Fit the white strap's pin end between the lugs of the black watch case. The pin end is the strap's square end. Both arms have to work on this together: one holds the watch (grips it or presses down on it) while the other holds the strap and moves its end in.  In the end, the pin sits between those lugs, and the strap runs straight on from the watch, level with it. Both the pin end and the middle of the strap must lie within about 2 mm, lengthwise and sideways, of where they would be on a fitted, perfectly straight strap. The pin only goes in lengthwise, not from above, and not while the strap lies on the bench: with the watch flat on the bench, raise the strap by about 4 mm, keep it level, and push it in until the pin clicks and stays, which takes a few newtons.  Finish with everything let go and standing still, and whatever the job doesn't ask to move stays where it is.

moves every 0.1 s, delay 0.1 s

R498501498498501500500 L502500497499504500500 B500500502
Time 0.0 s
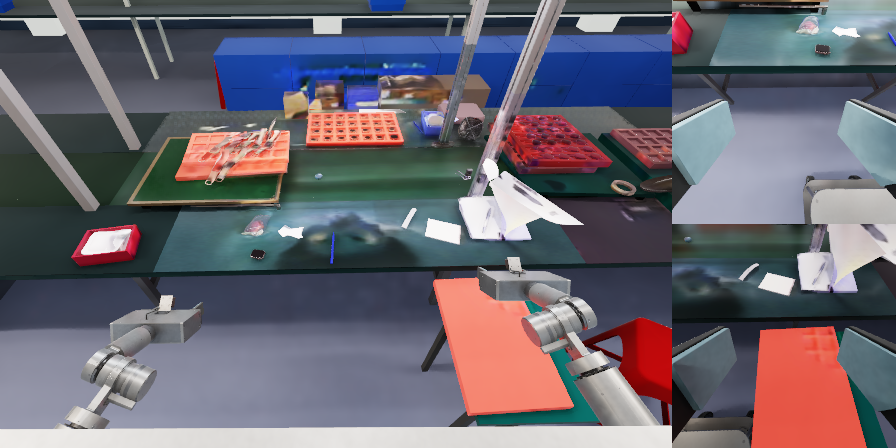C547 R604673368503567575600498499082e607636252 L403688350501568573600499500082e396639234 E500547

R497505494495503500500 L506500495499509500500
R495507492494504500500 L507501492499512500500
R493507491494503500500e511496506 L508501489499512500500
R493507491494503500500e515495507 L507501489499512500500
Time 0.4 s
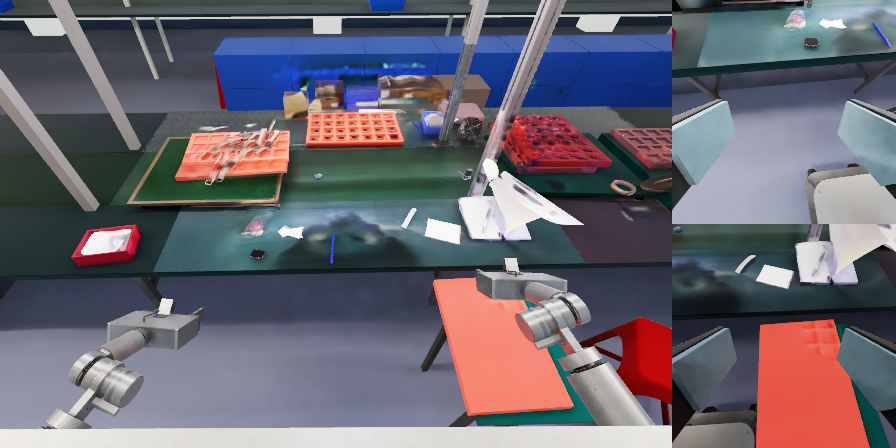C547 R601675366505572569600499495082e606635253 L405688346511570571599499486082e387637233 E500547

R500506493495502499500 L506501492499509500500
R496506493496503500500 L505501492499508501500
R494507491495504500500 L508501490499510500500
R492507490494503500500e498498506 L508502488499511500500
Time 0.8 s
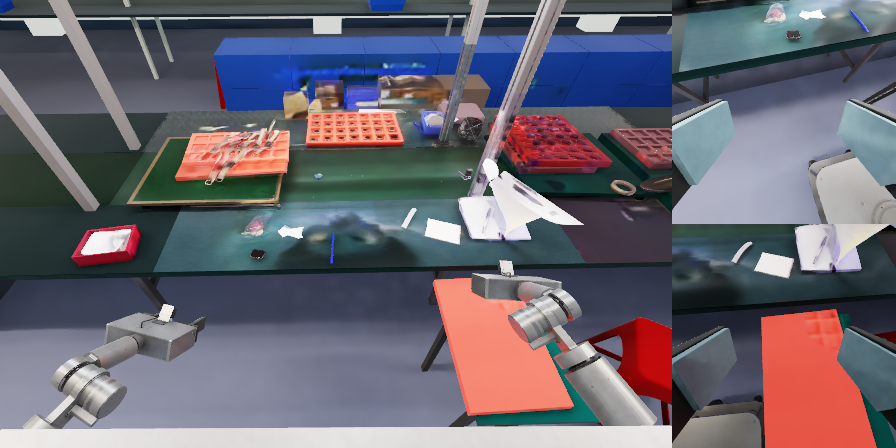C547 R599677363508576564600498491082e607634256 L408688342521571567596499472082e377634232 E500547

R495506492495502500500e502498505 L506502491499509501500
R497506493495503500500 L506501491499509501500
R494507491494504501500 L508501489499511500500
R492507491494503501500 L508502488499511500500
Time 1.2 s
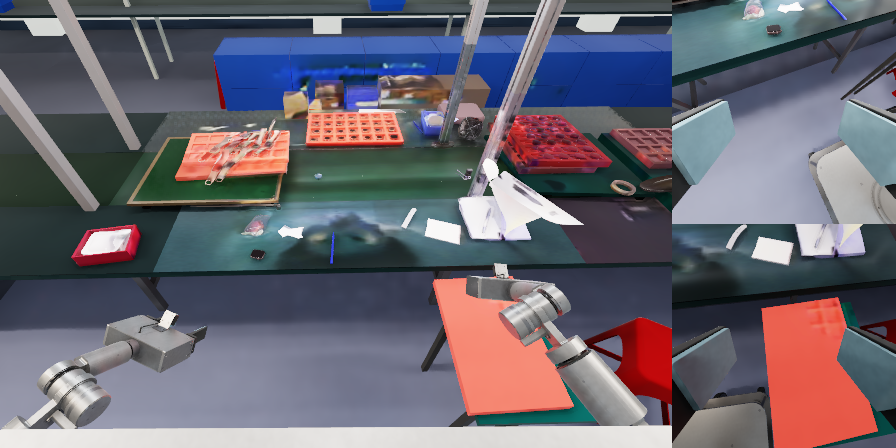C547 R597678361510581558599498487082e606634258 L411689338530572563591499458082e368630232 E500547

R495506492496502500500 L506501490499509501500
R495506492496503500500 L506501490499509501500
R494507490494504501500 L507502489499510500500
R493507491494503501500 L506502488499511501500
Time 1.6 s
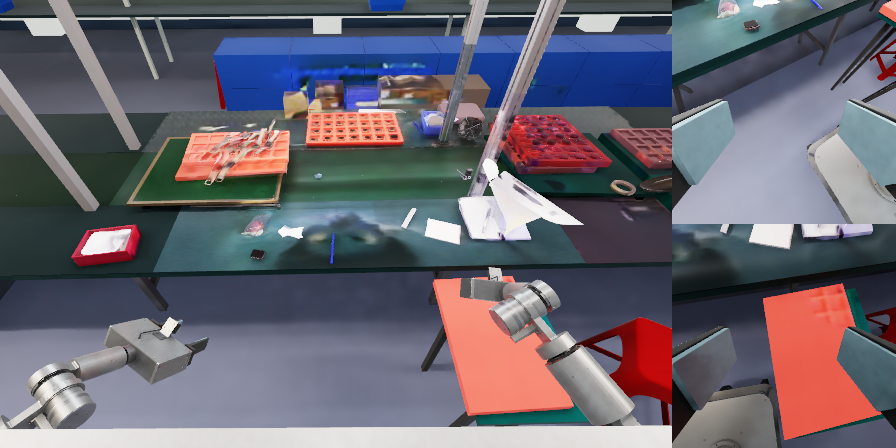C547 R593680358511584553599498483082e602634260 L414690332538573557584499446082e360626235 E500547

R495505493495503500500 L505502490499509501500
R495506492495503500500 L506501491499509501500
R493506491495503501500 L506501489499510501500
R493507490495504501500 L506501489499511501500
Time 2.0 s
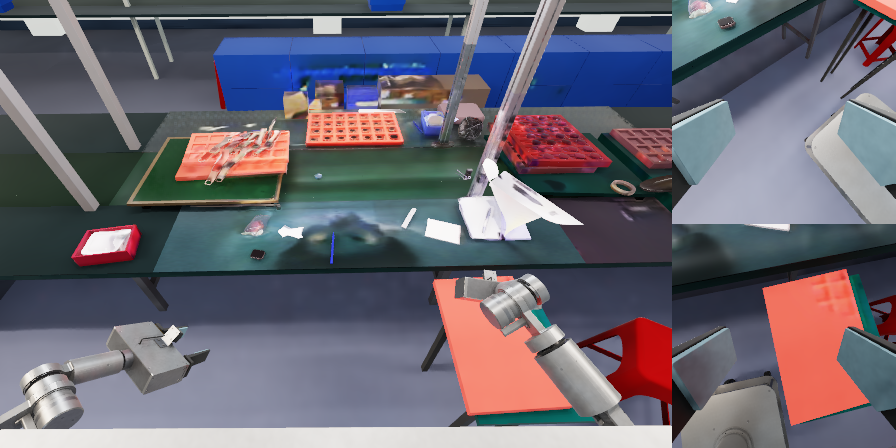C547 R591682355511588546598498480082e599633262 L417690327544575550575500434082e353620239 E500547

R495506492495503501500 L505501491499509501500e485484516
R495506492495503501500 L504501491499509501500
R494506491495503501500 L506502488499510501500
R493507490494503501500 L506501488499511501500
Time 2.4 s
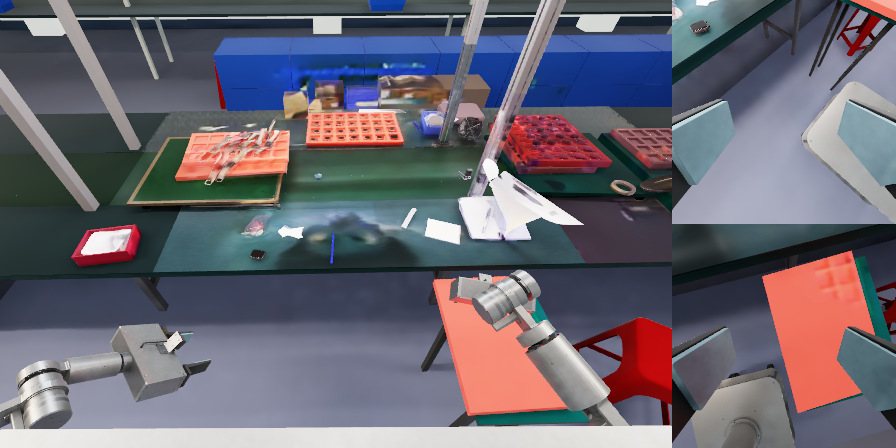C547 R588684352511591540597499476082e596632264 L420690323551575542564499423082e347614244 E500547

R495506491495503501500 L504501491499509501500
R494505492495503501500e501498505 L503501492500508501500
R494506491495504501500e502497506 L506501489500510501500
R495506491495503501500 L506502488499511501500
